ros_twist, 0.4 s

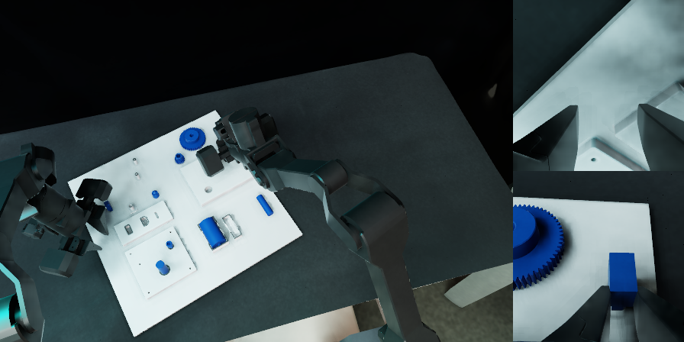R 542 -38 31, 78 30 -55, 36 -93 0, 9. L 352 255 42, -12 -23 -96, 89 -45 0, 28. Camera 20 -1 807, 47 -10 -88, -23 -97 -2

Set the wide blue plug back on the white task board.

right_twist: {linear: {x: 0.001, y: -0.001, z: -0.011}, angular: {x: 0.00, y: 0.00, z: 0.00}}
right_gripper: {position: 0.000}
left_twist: {linear: {x: 0.000, y: 0.000, z: 0.000}, angular: {x: 0.00, y: 0.00, z: 0.00}}
left_gripper: {position: 0.028}
